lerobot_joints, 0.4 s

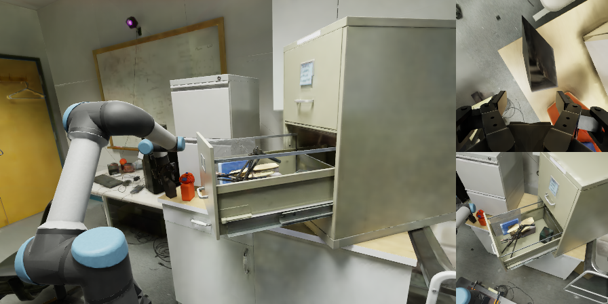R joints -153 -54 79 -120 -95 -38, 597 428 119, 11 -4 -99, 90 -43 12, 64. Camera -228 -553 563, 81 53 -23, 54 -84 -6
{"j1.pos": -153.3, "j2.pos": -54.2, "j3.pos": 78.8, "j4.pos": -119.7, "j5.pos": -94.7, "j6.pos": -37.9, "grip.pos": 76}

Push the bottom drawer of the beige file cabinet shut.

{"j1.pos": -151.2, "j2.pos": -61.9, "j3.pos": 89.8, "j4.pos": -129.9, "j5.pos": -99.9, "j6.pos": -24.5, "grip.pos": 75}
